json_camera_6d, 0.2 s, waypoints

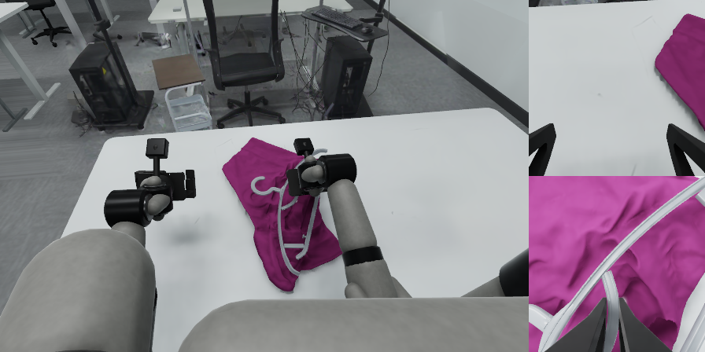R 91 24 737, -21 14 97, 97 -9 22, 10. L -231 8 677, 1 -19 98, 100 -2 -1, 89. Base. Camera 653, -1 -68 -74
{"right": {"position": [0.091, 0.024, 0.737], "rotation": [-0.118, -0.986, 0.120, 0.972, -0.090, 0.219], "gripper": 0.010}, "left": {"position": [-0.231, 0.008, 0.677], "rotation": [-0.021, -0.982, -0.188, 1.000, -0.019, -0.014], "gripper": 0.089}, "base": [0.000, 0.000, 0.000]}

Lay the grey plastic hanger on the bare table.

{"right": {"position": [0.091, 0.024, 0.737], "rotation": [-0.118, -0.986, 0.121, 0.972, -0.090, 0.217], "gripper": 0.000}, "left": {"position": [-0.232, 0.008, 0.677], "rotation": [-0.022, -0.982, -0.188, 1.000, -0.020, -0.013], "gripper": 0.089}, "base": [0.002, -0.009, 0.004]}
